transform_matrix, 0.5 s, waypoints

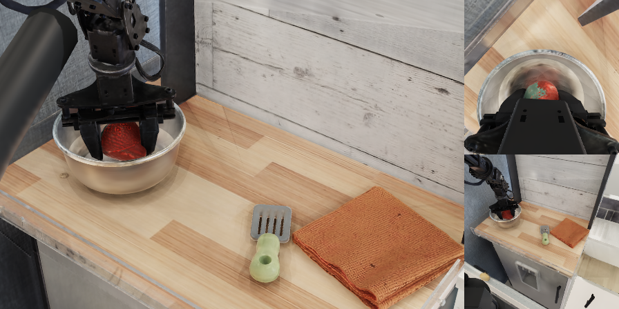R 300 156 28, 10 9 -99, 73 -69 1, 39. Camera -95 -281 439, 64 50 -59, 61 -79 0
matrix: 0.679 0.727 0.098 0.300 0.722 -0.686 0.088 0.156 0.132 0.011 -0.991 0.028; gripper: 0.039

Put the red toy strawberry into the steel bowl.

matrix: 0.676 0.732 0.085 0.296 0.726 -0.682 0.095 0.155 0.127 -0.002 -0.992 0.027; gripper: 0.000
